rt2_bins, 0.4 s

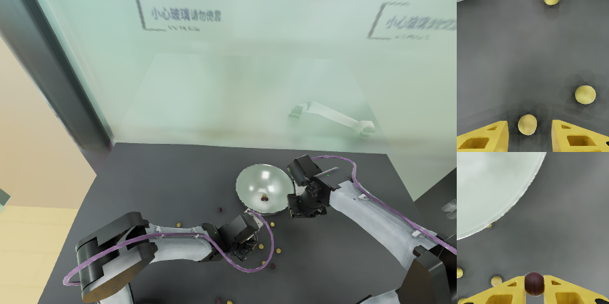R 287 -181 133, 21 0 -98, 10 -100 2, 7. L 229 -23 38, 41 -42 -81, -70 -72 2, 23. Camera -74 36 826, 65 2 -76, 5 -100 2

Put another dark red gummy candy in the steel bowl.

0 194 177 81 131 123 159 249 126 130 118 131 131 128 188
